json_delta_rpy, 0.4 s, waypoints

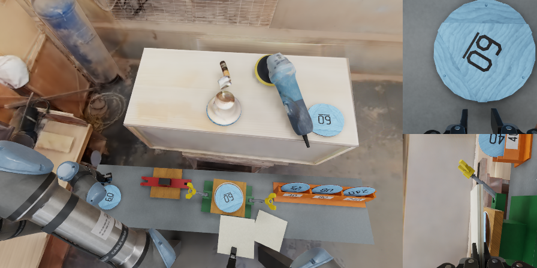R 121 -19 834, 98 -18 -10, -13 -12 -98, 7. L 368 619 693, 0 -1 -100, -38 93 0, 30. Camera 252 84 1770, 35 5 -94, 6 -100 -3

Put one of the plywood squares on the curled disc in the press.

{"right": {"position": {"x": 115.8, "y": 30.9, "z": -15.9}, "rotation": {"roll": 7.9, "pitch": -3.0, "yaw": -0.2}, "grip": 0.00}, "left": {"position": {"x": -0.2, "y": -0.1, "z": -0.2}}}
